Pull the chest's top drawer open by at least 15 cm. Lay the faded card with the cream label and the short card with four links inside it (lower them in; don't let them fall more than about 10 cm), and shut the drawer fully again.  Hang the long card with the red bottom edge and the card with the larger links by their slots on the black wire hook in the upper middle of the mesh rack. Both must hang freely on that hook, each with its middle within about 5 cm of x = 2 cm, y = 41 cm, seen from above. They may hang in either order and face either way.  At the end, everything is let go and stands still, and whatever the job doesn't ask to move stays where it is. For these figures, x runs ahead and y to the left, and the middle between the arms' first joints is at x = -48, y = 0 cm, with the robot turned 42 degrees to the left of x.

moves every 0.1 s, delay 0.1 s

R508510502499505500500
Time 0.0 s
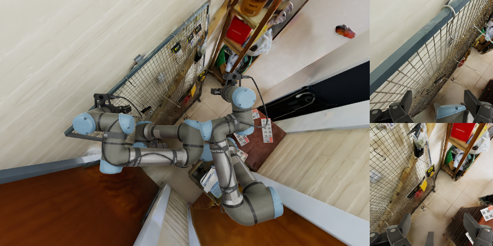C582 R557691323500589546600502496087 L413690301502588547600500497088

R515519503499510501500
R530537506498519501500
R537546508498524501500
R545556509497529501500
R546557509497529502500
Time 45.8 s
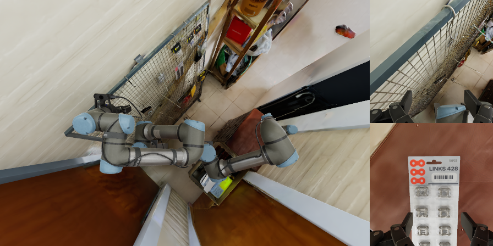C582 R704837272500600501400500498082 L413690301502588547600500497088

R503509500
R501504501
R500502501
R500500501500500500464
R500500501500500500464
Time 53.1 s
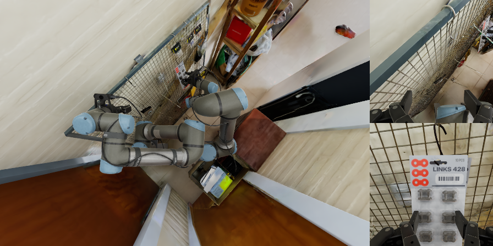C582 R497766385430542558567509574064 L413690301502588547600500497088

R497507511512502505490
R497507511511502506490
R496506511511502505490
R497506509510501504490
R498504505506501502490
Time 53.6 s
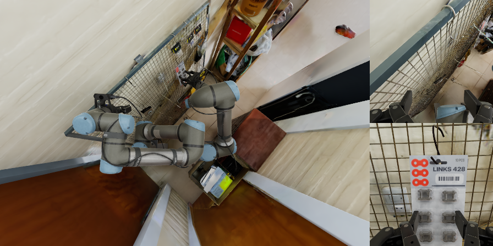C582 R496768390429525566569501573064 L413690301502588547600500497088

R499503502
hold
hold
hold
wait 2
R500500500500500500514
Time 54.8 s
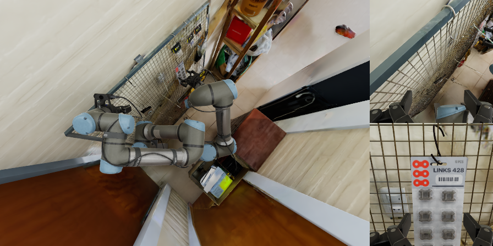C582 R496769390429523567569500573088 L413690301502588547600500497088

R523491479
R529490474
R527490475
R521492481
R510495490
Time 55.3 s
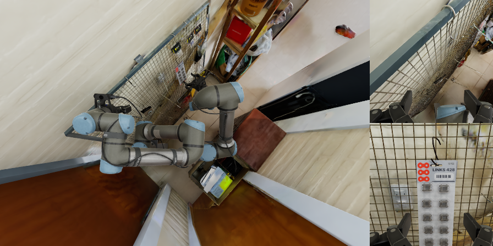C582 R507765380429523567569501573088 L413690301502588547600500497088

R505497496
hold
hold
hold
hold
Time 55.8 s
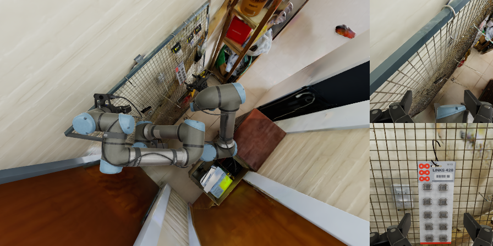C582 R508765379429523567569500573088 L413690301502588547600500497088

hold
hold
hold
hold
hold
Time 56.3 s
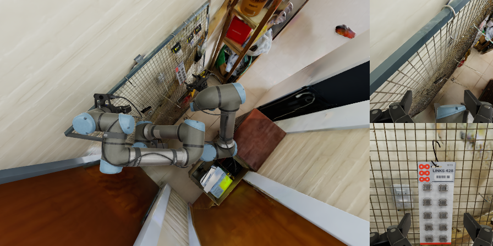C582 R508765379429523567569500573088 L413690301502588547600500497088

hold
hold
hold
hold
hold
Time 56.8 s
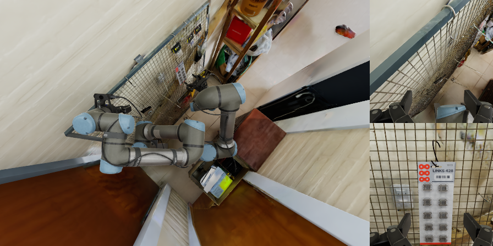C582 R508765379429523567569500573088 L413690301502588547600500497088

done
